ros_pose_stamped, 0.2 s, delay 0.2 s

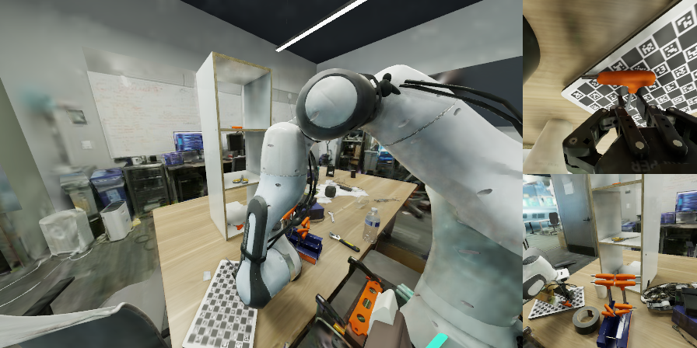R 477 241 37, 39 6 -92, -14 99 0, 27. Camera 49 459 597, 78 -56 -27, -58 -81 0
pose: {position: {x: 0.4772, y: 0.2415, z: 0.0367}, orientation: {x: -0.069, y: 0.977, z: 0.016, w: 0.202}}
gripper: {position: 0.0266}

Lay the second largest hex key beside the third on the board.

pose: {position: {x: 0.4596, y: 0.2388, z: 0.0878}, orientation: {x: -0.036, y: 0.982, z: 0.025, w: 0.181}}
gripper: {position: 0.0262}
